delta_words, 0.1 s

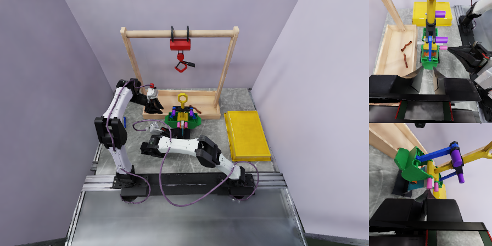R -47 775 436, 26 16 95, 56 -83 -1, 0. L -135 716 534, 91 40 -6, -5 -3 -100, 28. Camera 968, 0 85 53, 100 0 0

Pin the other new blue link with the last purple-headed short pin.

R right 3 up 2 tipaway 1 tipleft 1 L right 0 tipaway 0 open 1
